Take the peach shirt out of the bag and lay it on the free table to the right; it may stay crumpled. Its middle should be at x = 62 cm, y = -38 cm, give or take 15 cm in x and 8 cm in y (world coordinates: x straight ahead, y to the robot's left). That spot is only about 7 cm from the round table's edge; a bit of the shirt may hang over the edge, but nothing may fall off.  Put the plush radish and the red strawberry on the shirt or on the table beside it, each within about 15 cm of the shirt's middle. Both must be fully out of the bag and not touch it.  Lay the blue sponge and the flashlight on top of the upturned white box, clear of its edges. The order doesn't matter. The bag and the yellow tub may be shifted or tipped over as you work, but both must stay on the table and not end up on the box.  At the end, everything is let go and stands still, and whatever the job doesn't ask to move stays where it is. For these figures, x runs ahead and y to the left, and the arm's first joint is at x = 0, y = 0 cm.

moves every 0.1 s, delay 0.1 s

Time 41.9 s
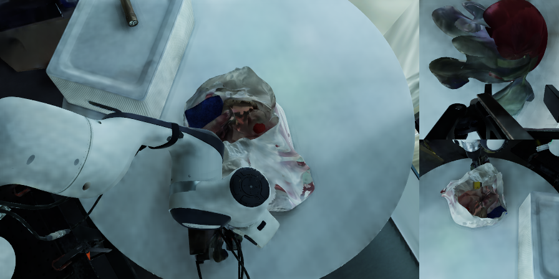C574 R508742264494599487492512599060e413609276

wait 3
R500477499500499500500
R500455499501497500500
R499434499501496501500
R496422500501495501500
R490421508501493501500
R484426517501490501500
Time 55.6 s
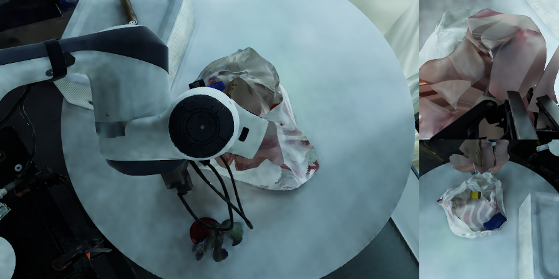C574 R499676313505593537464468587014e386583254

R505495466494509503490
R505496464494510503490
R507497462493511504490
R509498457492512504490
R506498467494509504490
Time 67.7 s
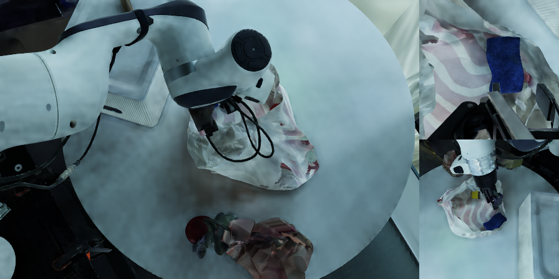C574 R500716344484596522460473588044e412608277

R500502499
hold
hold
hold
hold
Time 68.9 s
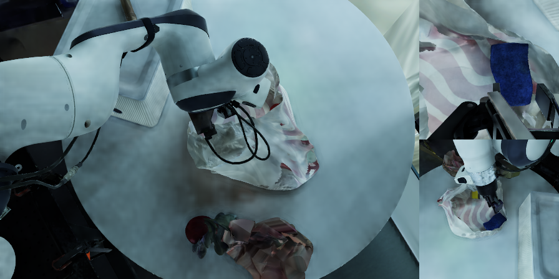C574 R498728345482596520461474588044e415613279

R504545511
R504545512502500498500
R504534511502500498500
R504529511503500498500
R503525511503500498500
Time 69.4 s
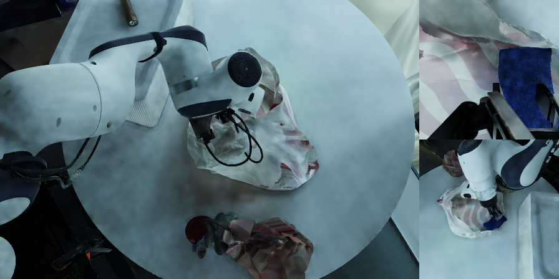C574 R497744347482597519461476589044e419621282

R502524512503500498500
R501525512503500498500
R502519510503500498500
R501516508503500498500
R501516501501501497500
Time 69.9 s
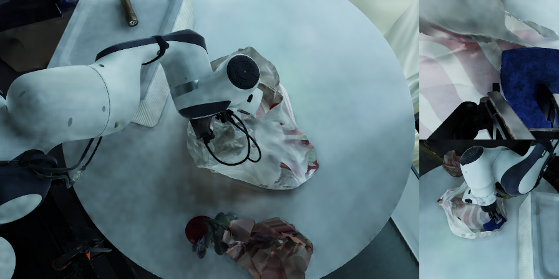C574 R498748349482597519461475589044e420625284

R502517494499501496500
R502517488497502495500
R503517482495503495500
R503516476493504494500
R503516470492505494500
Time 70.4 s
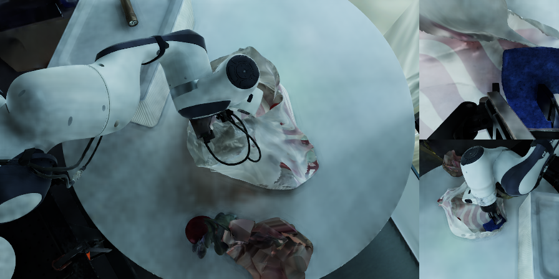C574 R498748348484597519461476589045e420625284

R502516471492504495500
R500515473493502496500
R499508479494501496500
R499501485495501497500
R499495490496501497500
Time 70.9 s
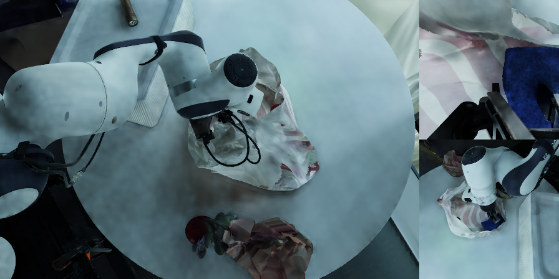C574 R500749346487598516463480591045e419624285

R499489496496501497500
R499489500498500497511
R499489503499499496511
R499490504500499496508
R499492505501498496511
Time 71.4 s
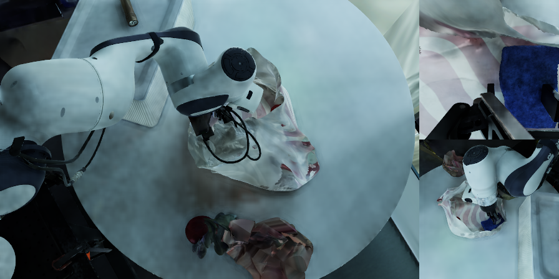C574 R500747348488598514462482591056e418624286

R500493505501498495510
R500493506502498495508
R499494504501498496500
R499494502501498497500
R499495499501498497500
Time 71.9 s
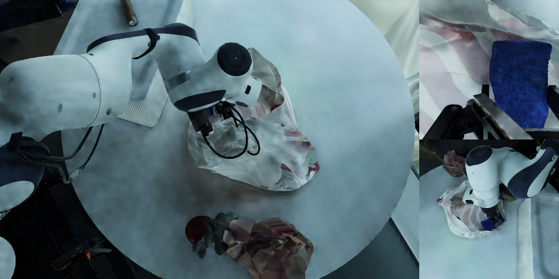C574 R500747350490598515460482590066e417624287

R499495498501498497500
R499495498501498497500
R499495498501498497500
R497496497
R496496497
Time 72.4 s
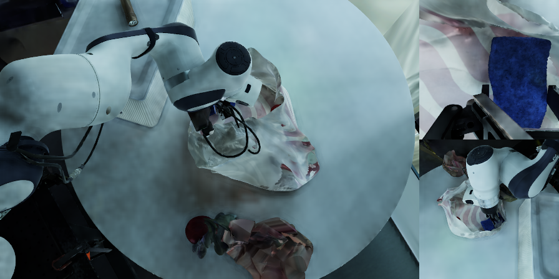C574 R501746351492598516459482589066e417623287

R495497497
R497498497
R498499498
hold
hold
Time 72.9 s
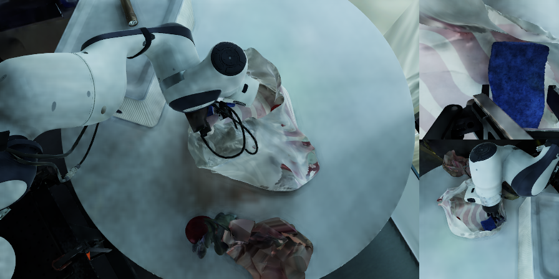C574 R499745350493598516458483589066e416621286

R502501501
R502501501
R501501502
R501501502
R501501502
R501501502
R502501501
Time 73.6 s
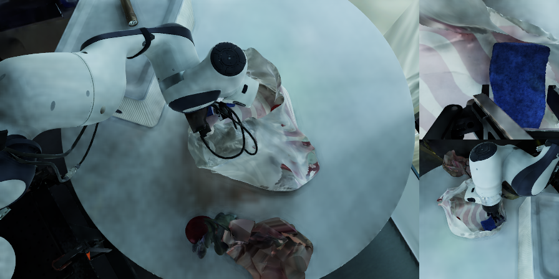C574 R499745350493598516458483589066e416621286

R502501501
R502501501
R501501501
R501501501
R501501501
R501501501
R499510504
R497518506
R497523507
R498524507
R500517506
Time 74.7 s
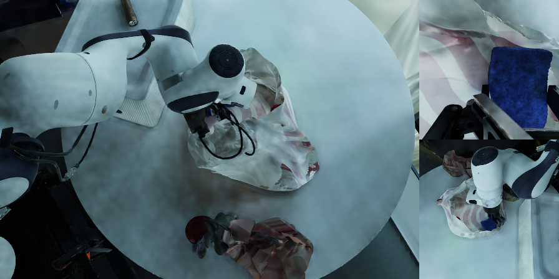C574 R498750350493599515458483589066e416623287

R502510505
R502506504501501500460
R501506503500501501460
R501506502500501501460
R499507501500501501460
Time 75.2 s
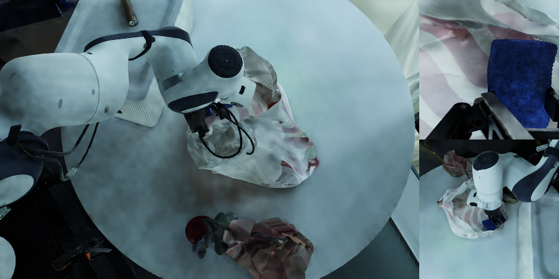C574 R499750351493599516458483589054e417624288

R499507501500501501460
R499506501500501501460
R499506501
R499506501
R499506501
R499506501
R499493499
R500479497
R501458495
R501437492
R499419488
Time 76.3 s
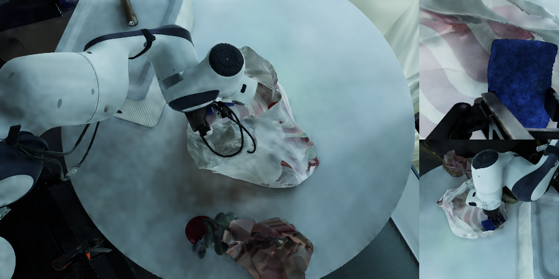C574 R500746352494598517458482589054e416622287

R497410485
R494431485
R492434483497501502490
R491436482496501502490
R490452483496501502490
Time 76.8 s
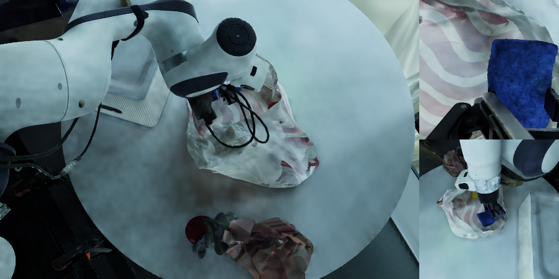C574 R502721352493598519457480588054e412612283

R491465484496502501490
R492480486496502501490
R492490486495502501490
R492493485495502501490
R492493486496502501490
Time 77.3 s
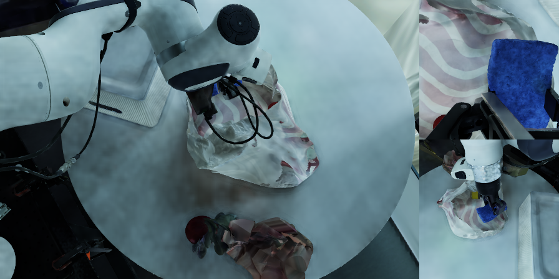C574 R502714351493598518457480588053e410608281

R493492488497502501490
R493492491
R495494494
R497497497
hold
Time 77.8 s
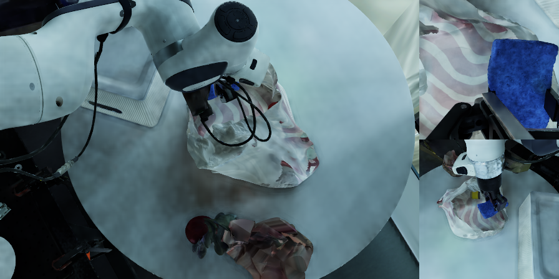C574 R500712348492598516459482589053e408606280

hold
R501502502
R502501502
R502501502
R502501502
R502501502
R502501502
R502501502
R502501502
R502501502
R502501502
R502501502
R502501502
R502501502
R490481507500502500490
R477461511500504500490
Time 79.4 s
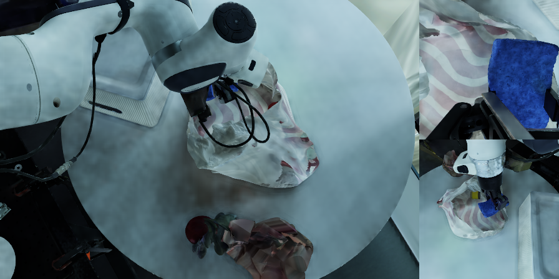C574 R499711348493598516460482590053e406604279

R464458515500505500490
R452462514500505500490
R444472509499505501490
R452484501498505502490
R454492499499505501490
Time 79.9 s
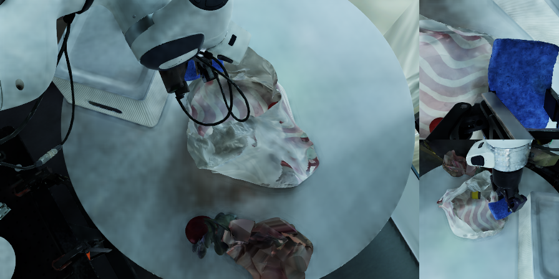C574 R486700357494598517464482592053e399598278

R454496500499505501490
R451498502499506500490
R457497501499505500490
R455496503500505500490
R453495503500505500490
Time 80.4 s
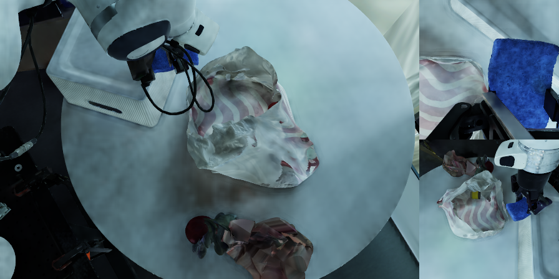C574 R474700361494598517468482593053e392594277

R449496504500505500490
R457496501500504500490
R455497502500504500490
R455498502500505500490
R451499503499506500490
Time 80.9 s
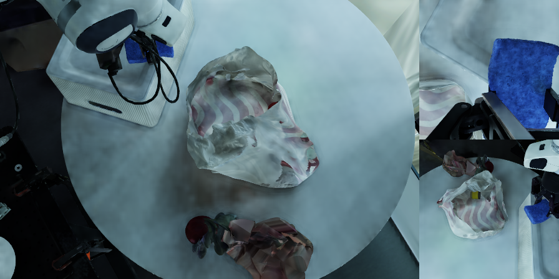C574 R459700367495598517473482594053e386590275

R458499501499505500490
R458503502500504500490
R458506502500504500490
R458509501500504500490
R463509500500503500490
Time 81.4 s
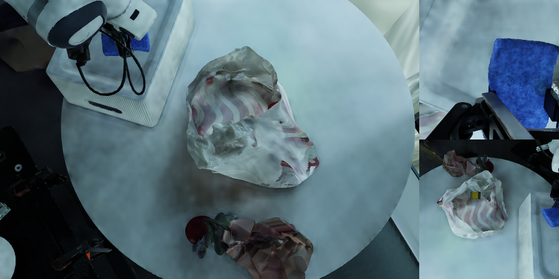C574 R444702372495598517477482596053e382588275

R469511498
R476512496
R482512494
R485511494
R489507494
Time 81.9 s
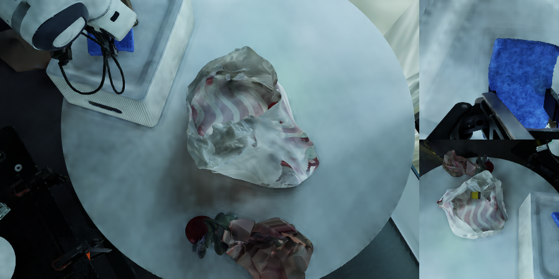C574 R436707374496598518477482596053e380588275

R492507494
R494508494
R495510495
R495511495
R496512496
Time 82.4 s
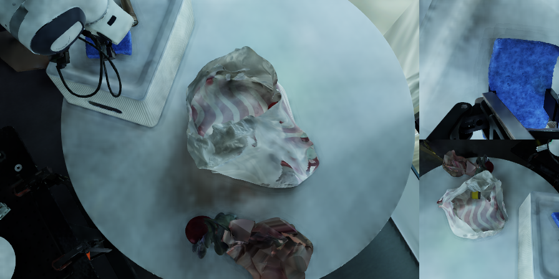C574 R435709373496598518477482596052e380588276

R496511496
R496508497
R496505497
R496503497500502500520
R496502497500502500520
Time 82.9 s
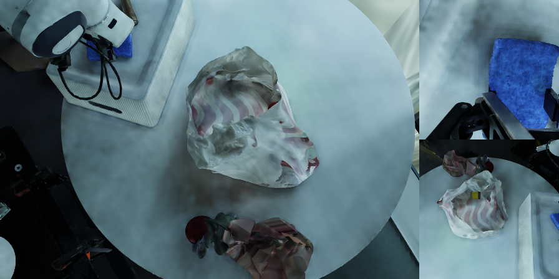C574 R435711373496598517478482596052e380589277

R496502497500502501520
R496502496499501501514
R497501497500501500505
R498500498
R498499499
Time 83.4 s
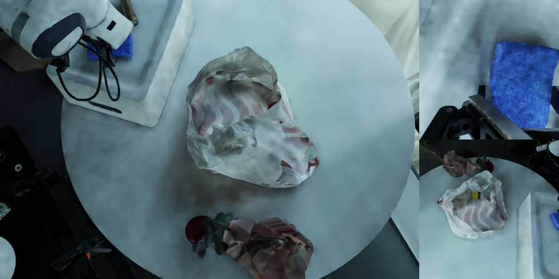C574 R434713373496598517479483596073e380589277

R499498499
R499498498
R499498498
R499498498
R500498499
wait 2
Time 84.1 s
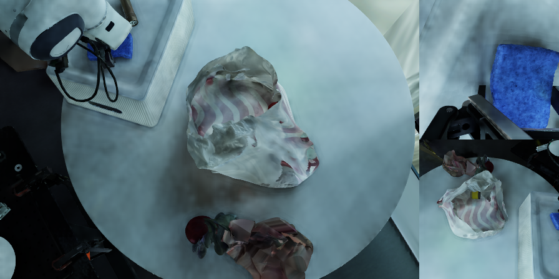C574 R434712372496598517479482596073e379588276

hold
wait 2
R503477495
R505454491499500498500
R524448483497502494500
R542449477495503489500
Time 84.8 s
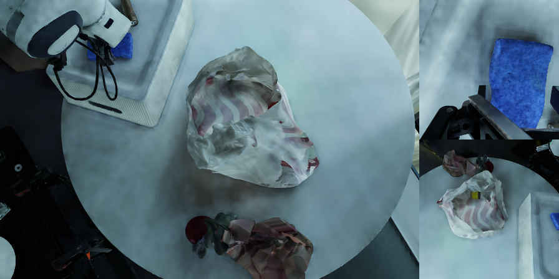C574 R436704371499598518479482596073e378587273

R559467474494504486495
R569484475493505483495
R575498477492505483495
R578505481493505482500
R581508485493505482500
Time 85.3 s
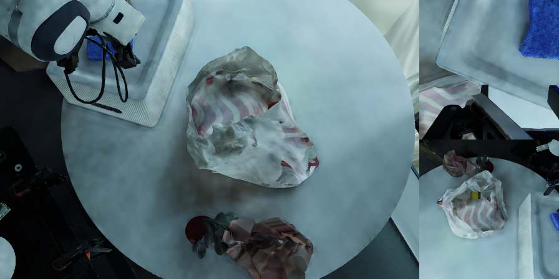C574 R459694360521597511483492598066e378585268

R584510487493504482500
R586511488493504481500
R587511488493505481500
R586516489493505480494
R585521490493505480494
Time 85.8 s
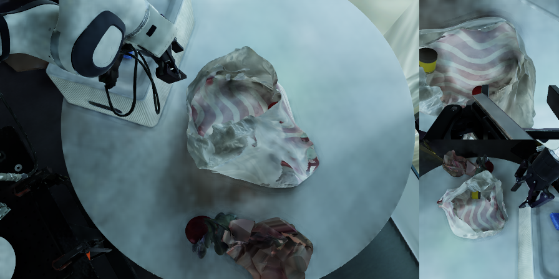C574 R487696351543590503489502599065e384589274

R580533493494503483495
R576544495494502486500
R570555498495502488500
R567562499495502488500
R550548503495500491500
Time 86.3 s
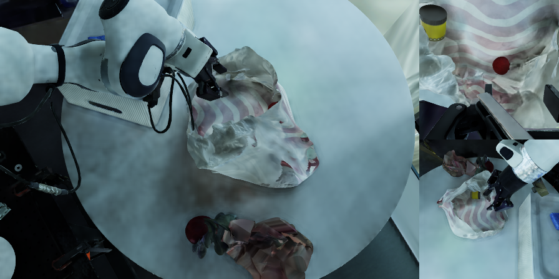C574 R510710344557582496496507600060e393599285

R535531507496499493500
R523514510497499495500
R516503509498499496500
R513499507498499497500
R511501504498499498500
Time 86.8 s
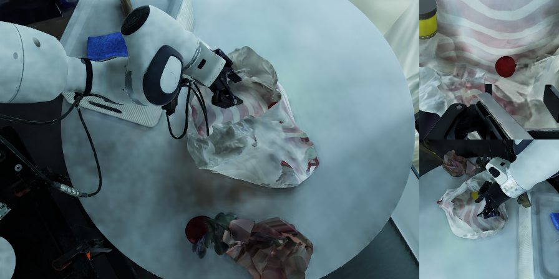C574 R517717345560580495496509600060e397608292

R509504503498499498500
R506506501
R504505500
R502502499
hold
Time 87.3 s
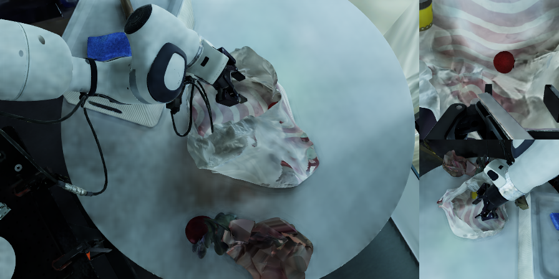C574 R519718346562578494495511599060e398610293

R500498499
R499498499
R498499498
R498499498
R498499499
R498499499
R497499499
R497499499
R497499499
R497499499
R497499499
R497499499
R497499499
R497500499
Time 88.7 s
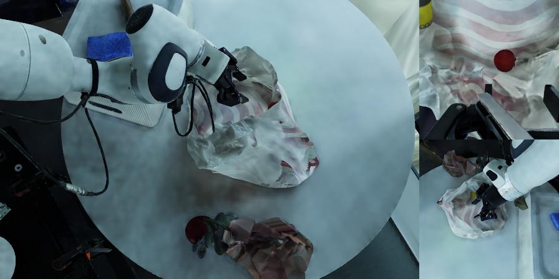C574 R520718346562578494496511599060e398610293

R497501499
R497501500
R498501500
hold
hold
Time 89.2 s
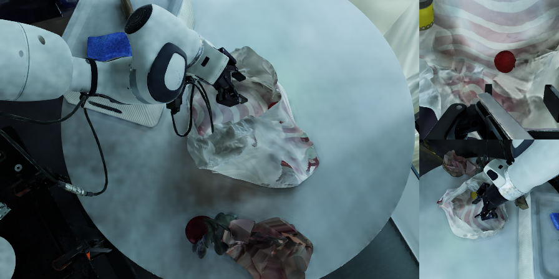C574 R519718346562578494496511599060e399610293

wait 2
R510511500
R520523499
R529532498
R538540500
R544543505
R546544508
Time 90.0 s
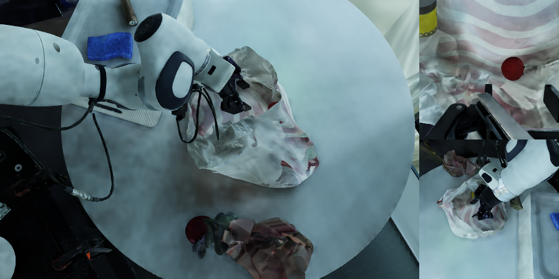C574 R524725342561579492498512599060e403615294

R547545510
R547545511501497499500
R546544512501497499500
R541540512501497499500
R536535511501497498500
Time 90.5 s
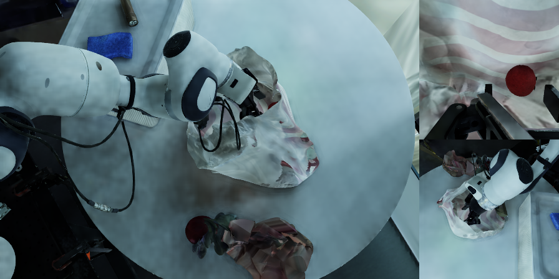C574 R537740341560579492498511599060e414629295

R532532510500497498500
R529530510500497499500
R522524510500497499500
R517518509
R512513509500498500460
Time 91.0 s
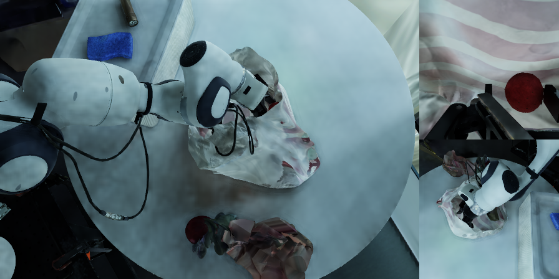C574 R543746342561579493498511599060e418638294

R509510509500498500460
R508509508500498500460
R507510506500498500460
R507509505500498500461
R506506505500498500468
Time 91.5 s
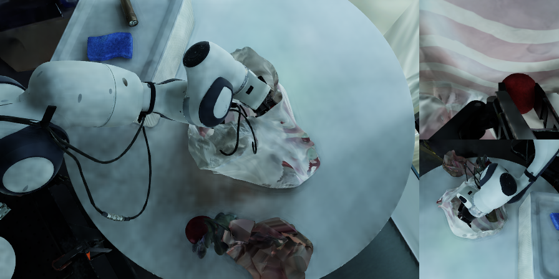C574 R545747343561579493497511599032e419641294

R503505503500499500468
R501506502500499500468
R499505502
R498505501
R498505501
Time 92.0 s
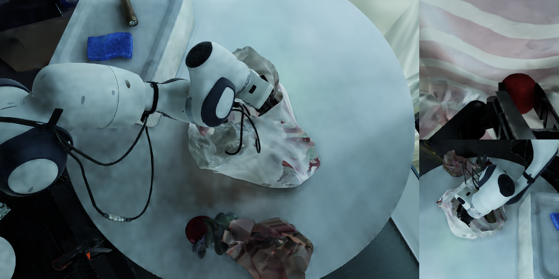C574 R546747344562578494496511599032e419642295

R498505500
R489495501
R480484502
R467468503
R454453503
R458456499
R467464494
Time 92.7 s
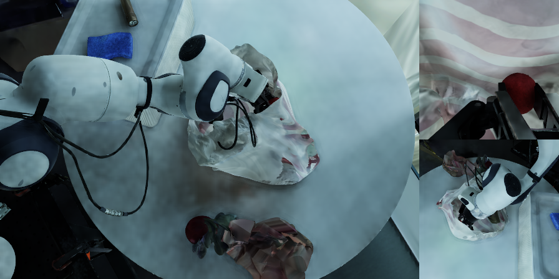C574 R539740348562578494493512599032e416637296

R477476488502503500490
R485485485501503500490
R489489486501503500490
R490489489
R490490491
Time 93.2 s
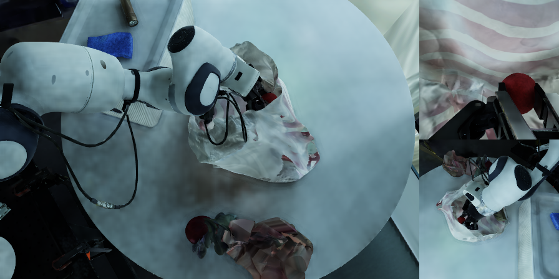C574 R537736347562579494495511599032e412630297

R490495491
R491502490
R493507491
R497508494
R500506498
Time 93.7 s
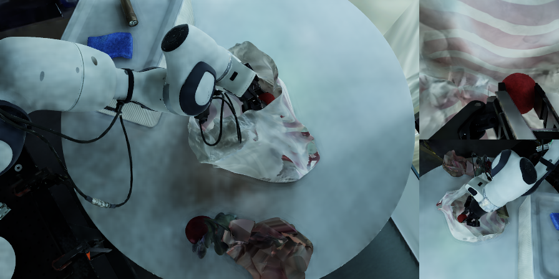C574 R534734345561579494496511599032e410626296

R502502501
R503500502
R504500503
R504500503
R504500503
R504500503
R503500502
R503501502
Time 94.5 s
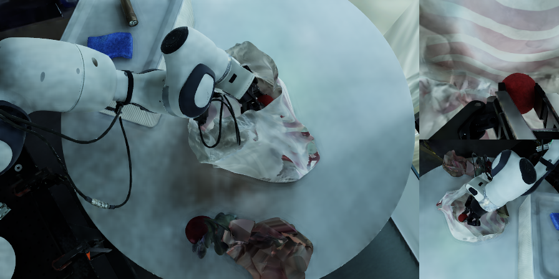C574 R534734345561579494496511599032e410626296

R502502501
R502502500
R502503500
R502503500
R502502499
hold
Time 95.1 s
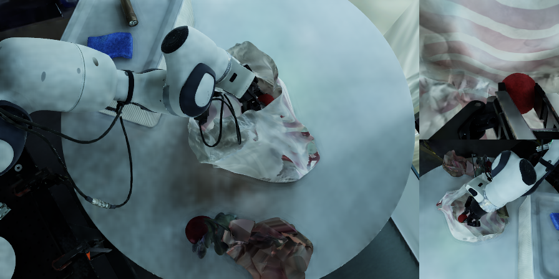C574 R534735345561579494496511599032e410627297

hold
hold
hold
hold
hold
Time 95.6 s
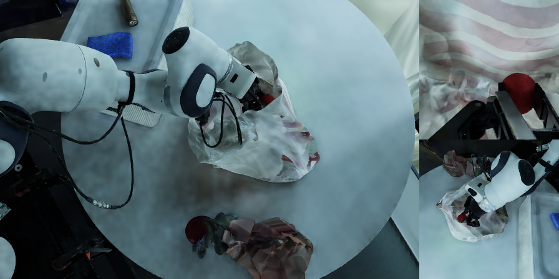C574 R535735345562579494496511599032e409626297

hold
R488488508
R478477515
R464460516
R452447512
R446436499502506502490
R445430486504512504490
R452431467506518506490
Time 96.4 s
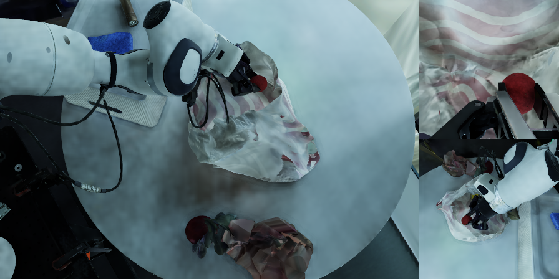C574 R525718353563577493498510599032e401616296

R459434454507522507490
R468453445510526509490
R475471442512530509490
R482488439513532510490
R488498438514533509490
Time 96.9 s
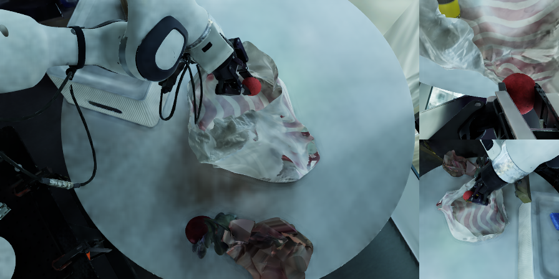C574 R520698334553583481534500594032e394601287

R493503436514534509490
R495504434514534508490
R496505436515534508490
R495506439515534508490
R495511441515534508490
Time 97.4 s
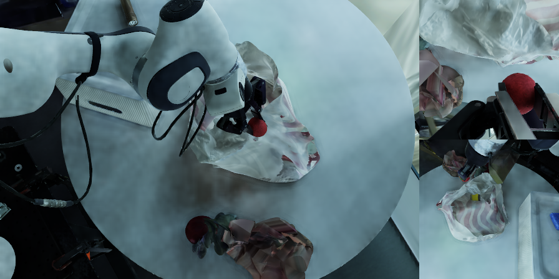C574 R524699311538589475568491573032e397599282

R495514443514534508490
R497524445514535508490
R499532446514535507490
R502544451514535507490e528515489
R504553457513535507490e533521492
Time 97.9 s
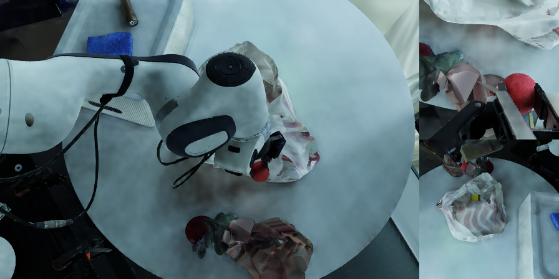C574 R525707288519596479593489536032e404601277

R505562467510526505490
R507567475506518504490
R508573485504510502490
R510576492503505500490
R510568497502503499490
